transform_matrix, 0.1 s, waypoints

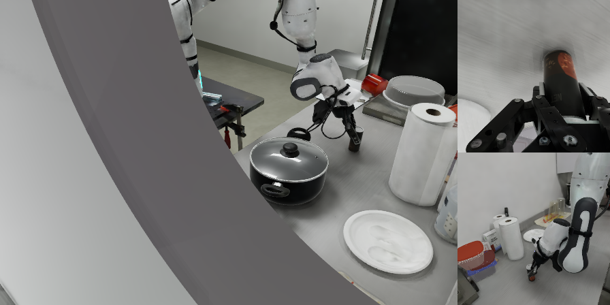R 590 303 53, 44 24 -86, -46 89 1, 41. Camera 1006 -903 781, -54 63 -56, 76 65 0
matrix: -0.769 -0.461 0.443 0.590 -0.396 0.888 0.236 0.303 -0.502 0.006 -0.865 0.053; gripper: 0.041

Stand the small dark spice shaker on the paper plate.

matrix: -0.768 -0.461 0.445 0.589 -0.398 0.888 0.231 0.303 -0.501 0.000 -0.865 0.083; gripper: 0.002
